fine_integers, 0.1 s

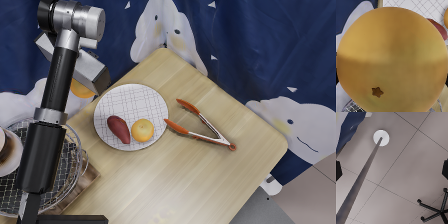R 380 -429 256, -6 -2 -100, 65 -76 -2, 82. L 673 154 263, 21 -5 -98, -93 -31 -19, 65. Camera 235 231 868, 36 -28 -89, -62 -79 0
37969,-42943,25647,-29413,-10955,1014,8195,67290,15444,26323,-24593,17873,-3110,6483

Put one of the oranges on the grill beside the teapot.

37976,-42961,25646,-29409,-10939,1019,8195,66930,17756,30961,-23794,18815,-3400,5904
